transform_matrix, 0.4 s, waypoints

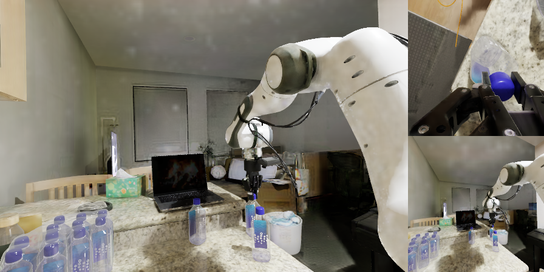R 525 -358 170, -1 1 -100, -2 100 1, 31. Camera 41 409 439, 71 -70 1, -70 -71 -3
matrix: -1.000 -0.021 -0.007 0.525 -0.021 1.000 0.011 -0.358 0.007 0.012 -1.000 0.170; gripper: 0.031

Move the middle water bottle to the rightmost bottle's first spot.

matrix: -1.000 -0.021 -0.001 0.524 -0.021 1.000 0.006 -0.358 0.001 0.006 -1.000 0.170; gripper: 0.064
